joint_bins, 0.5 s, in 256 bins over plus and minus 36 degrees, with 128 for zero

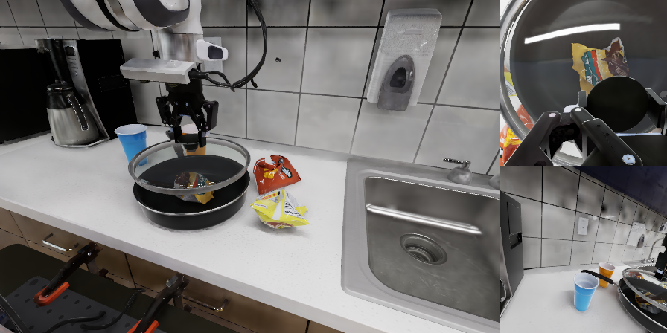R joints -6 -4 4 -146 1 143 -4, 449 -12 160, 0 0 -100, 1 100 0, 59. Camera 3 -312 370, 84 29 -46, 34 -94 1

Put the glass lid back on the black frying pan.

128 138 128 126 127 140 129 55
